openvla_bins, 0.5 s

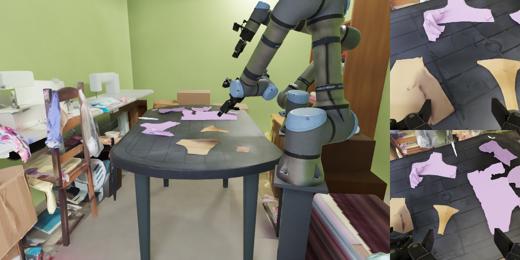R 235 -432 1463, -46 81 36, 32 -23 92, 88. L 142 -84 1319, -54 68 49, 47 -24 85, 88. Camera 387, 0 -97 -26

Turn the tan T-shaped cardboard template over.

128 128 128 128 128 128 255 134 135 148 129 129 131 255
